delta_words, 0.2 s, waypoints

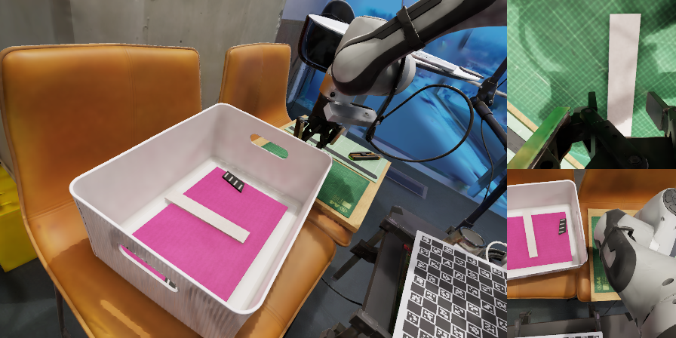R 267 373 633, 0 100 -1, -97 0 -23, 54. Camera 440, 17 60 79, 96 -27 0

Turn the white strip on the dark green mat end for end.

R left 1 down 9 near 3 tipnear 1 cw 1 close 1
